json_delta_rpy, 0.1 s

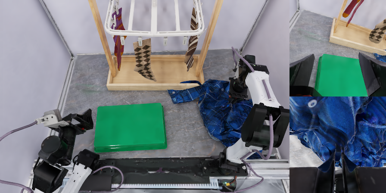R 292 -365 135, 20 -5 -98, -24 -97 0, 9. L 153 309 295, 100 4 -5, 6 -94 33, 84. Camera -172 9 960, 51 5 -86, 1 -100 -5

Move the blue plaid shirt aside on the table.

{"right": {"position": {"x": 0.2, "y": 0.3, "z": 0.4}, "rotation": {"roll": -0.1, "pitch": -0.1, "yaw": 0.1}, "grip": 0.00}}
